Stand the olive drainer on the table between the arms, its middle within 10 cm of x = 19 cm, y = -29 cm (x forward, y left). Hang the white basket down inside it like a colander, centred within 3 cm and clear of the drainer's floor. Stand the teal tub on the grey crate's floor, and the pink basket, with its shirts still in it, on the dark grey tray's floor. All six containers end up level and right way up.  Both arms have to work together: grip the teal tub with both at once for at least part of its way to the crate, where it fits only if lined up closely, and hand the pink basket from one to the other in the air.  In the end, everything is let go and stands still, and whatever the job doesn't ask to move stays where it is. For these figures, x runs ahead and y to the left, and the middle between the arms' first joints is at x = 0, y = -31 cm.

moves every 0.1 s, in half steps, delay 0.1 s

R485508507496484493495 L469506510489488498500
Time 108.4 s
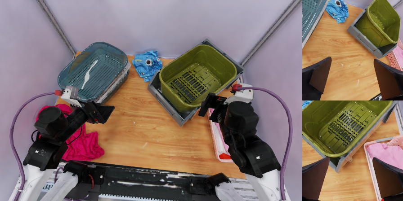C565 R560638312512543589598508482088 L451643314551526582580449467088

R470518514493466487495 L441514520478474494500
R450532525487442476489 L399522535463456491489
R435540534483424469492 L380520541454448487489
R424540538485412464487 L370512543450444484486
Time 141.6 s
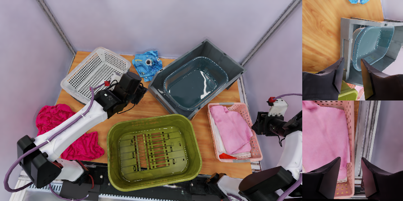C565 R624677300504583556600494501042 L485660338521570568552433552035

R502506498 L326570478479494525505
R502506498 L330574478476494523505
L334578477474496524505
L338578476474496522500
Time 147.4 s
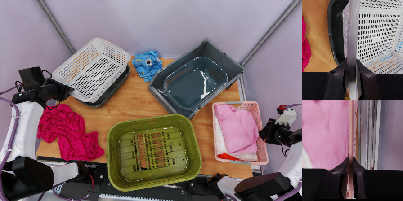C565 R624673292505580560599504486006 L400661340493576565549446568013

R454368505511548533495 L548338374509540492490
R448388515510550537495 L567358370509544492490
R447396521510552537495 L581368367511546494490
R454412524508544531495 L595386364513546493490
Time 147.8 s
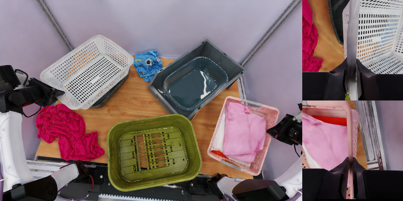C565 R621657291509580559592515465006 L404642325503576565557445562013

R466430521507536525495 L603398365513546493490
R477456515506526517495 L610414369513546493490
R484470511504516511495 L615428374513546493490
R486474513506508507495 L625444381513546493490
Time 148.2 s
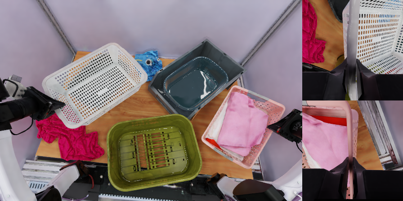C565 R618650292511581557583524450006 L415633307514576563566445551013

R489470515509504502495 L629454384513544491490
R491468518510500500495 L619460394513538491490
R492466520512500498495 L601472406509528492490
R493468518512498498495 L577484425505514493490
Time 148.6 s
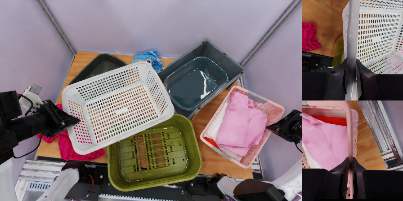C565 R617650292511582556581525447006 L434629290531575559578444530013

R495480513508498500495 L562492442501504494490
R495488507506498501495 L549492459503496493490
R495492505504498501495 L541488471505490493490
R495496505 L540486477506488491490
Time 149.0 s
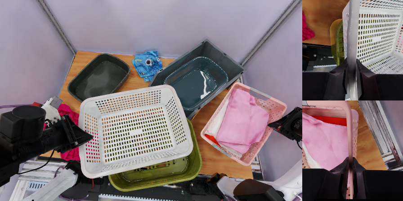C565 R617647294512581558581526447006 L446631278539577551583447517013

R496498503 L541486479508486490490
L552490475506490491490
L561496471505492493490
L559496478505490493490
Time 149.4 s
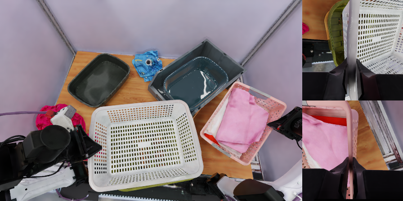C565 R616647294511580559581527448006 L455633270542578546585449509013

L553496487505488493490
L527486503506482489490
L507476515507482484490
L496470519507482482490
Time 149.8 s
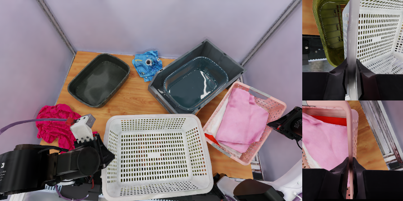C565 R616647294511580559581527448006 L464637265539581544588454506013

L492468520507486482490
L491470516505488485490
L493472516505490487490
L495474513505490487490
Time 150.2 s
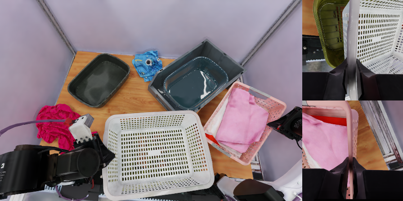C565 R616647294511580559581527448006 L464636265539580546587452509013

L497476513504494489490
L502482508502496491490
L505484505501498494490
L508488498
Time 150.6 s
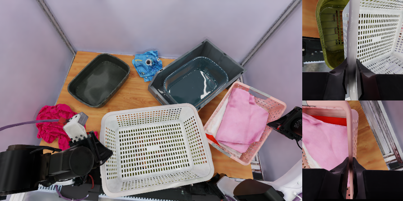C565 R616647294511580559581527448006 L462634267540578549585449512013

L508492498
L506498499
L505502497
L505500497
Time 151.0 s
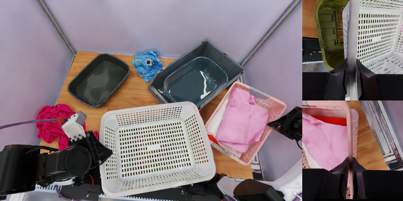C565 R616646294511580559581527448006 L463633267541577549584447512013

L505500497
L504500497
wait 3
R507516503500504500495 L502524502
R511532504502508500495 L505548503499500496490
R515558503500514500495 L507586505
R515578503500522502495 L503612504500500498490
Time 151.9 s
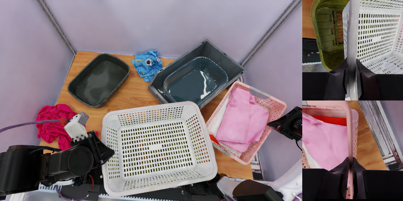C565 R617648294512579560581527448006 L464636267542576550583446512013

R515586501498528502495 L505618503
R516584499500532498495 L511618502
R514578497501536496495 L513616502
R513574495503538493495 L513616502
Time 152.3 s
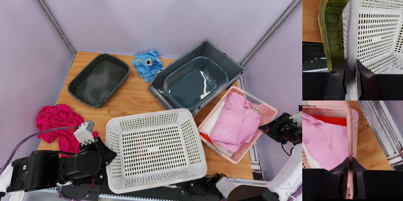C565 R616661294515580557576528441006 L462655267541576550583446512013

R520574498503534493495 L513598502
R527574503503530495495 L511580502
R539574512501524496495 L513552503
R546576517501518496495 L509536502
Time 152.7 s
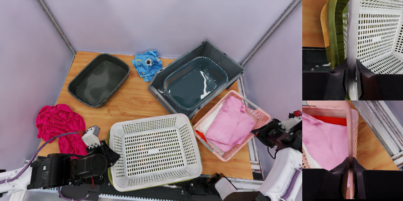C565 R615672292522580555568528432006 L463669267543575550583445512013

R551578520501512496495 L500530500498502502490
R555590519499510494495 L493534497498504509490
R548588515495508495495 L491532496497504513514
R540582508495506495495 L489532496497504515514
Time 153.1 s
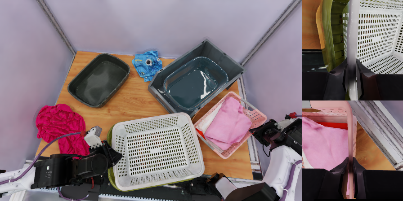C565 R619681296525579557565530430006 L465670268545573551581442512013

R533566501495506495495 L480514494495504515513
R530556496495506495495 L463506491494504520500
R523552485489504494495 L440474488494506522500
R520554476483504495495 L421442483496506519500
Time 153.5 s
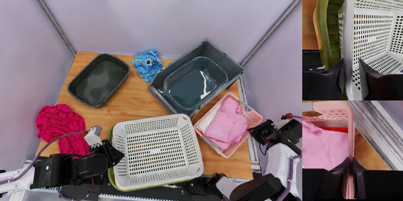C565 R621687299525578558565530430006 L465668268546573551580441512026

R517556464476504495531 L432420508493498516500
R516558456472506493531 L443420532489492518500
R509538445474504495528 L478442570484484524507
R500520439477504497500 L515458583479486525507
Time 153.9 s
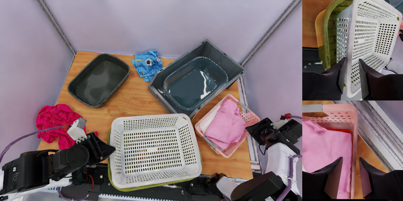C565 R622689298527578556566528430035 L459649274544570556575437519027

R483490418475504505500 L544466587476490521509
R467464401474504513500 L557464588475492515505
R460448412482504520500 L555454589477488509507
R457442437493502526500 L549448590479484506505
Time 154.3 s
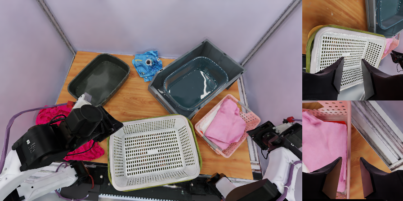C565 R621684291527580553564526428037 L468638293532576557575443534037

R461472457493498524500 L540450584477480507507
R467504468490498520500 L535456581475478507505
R478524472485498515500 L519480555474480511500
R489524476486500509500 L502502530472484514500
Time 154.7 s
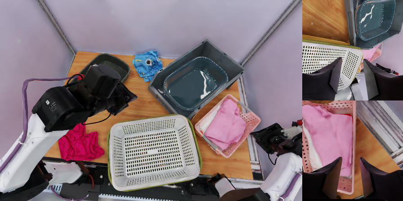C565 R617675288521580556562533429037 L480624313529575560568440542045

R495522476487500507500 L480524494473492516500
R500522478487500505500 L467530478477496515500
R502520481489500504500 L463536471478498515500
R503518485490502502500 L468534472480500514500
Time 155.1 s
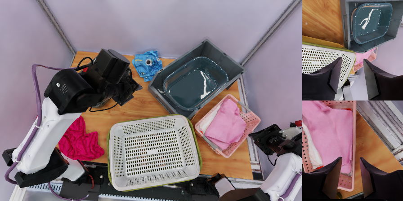C565 R615676286518582554562533429037 L483622318526577558566442548045

R504514489492502502500 L470530475482500512500
R505506493 L471528477484500511500
R504504497 L475526479486502511500
L483522479487502509500
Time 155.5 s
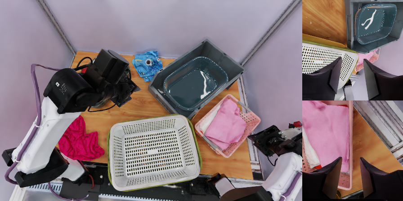C565 R615678285517584551562531428037 L481623317523580556566445551045

L490516482491504506500
L494512489495502505500
L497506495
hold
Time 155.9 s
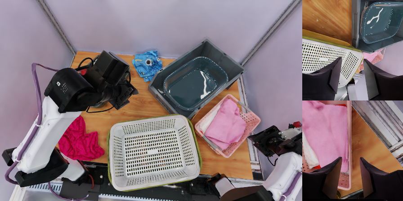C565 R615678284518584551561531427037 L479626314521583551568450553045

hold
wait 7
R495520507
R490542512
R481574518
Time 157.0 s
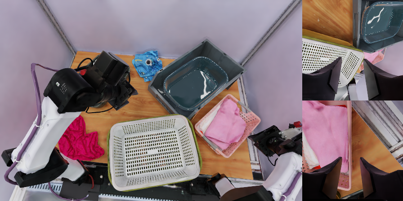C565 R616678285519584551561531427037 L479626314521583551569450553045

R470600522500502500500
R474596522500502500493
R486582523504504497493
R500556520503504495493
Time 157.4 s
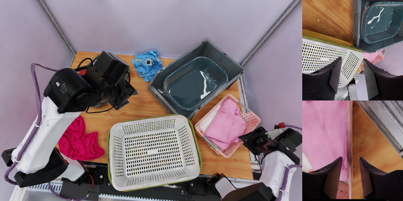C565 R611692287516585550561531428033 L479626314521583551569450553045

R502546518503504495500
R498530511
R497520505
R491516498
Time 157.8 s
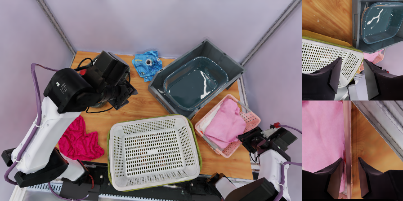C565 R612697290519583552561531427029 L479625314521583552568450553045

R489516496
R487516495498500502471
R487518495496500503471
R489514494496500503482
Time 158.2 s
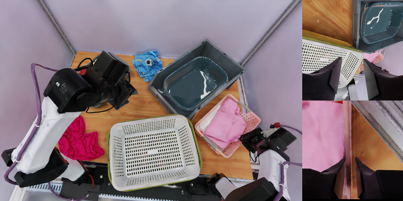C565 R612697290520583552561531427012 L479625314521583552568450553045

R490512492
R490512492
R490512492
R488476500503498504496
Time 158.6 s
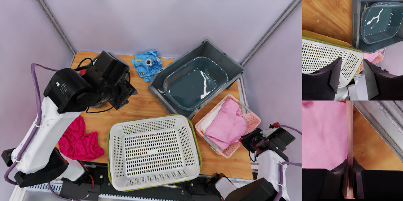C565 R612697291521582553561531427005 L479625314521583552568450553045

R485440507511498504496
R484392509513496505496
R487346515515496505496
R497306523518496500496
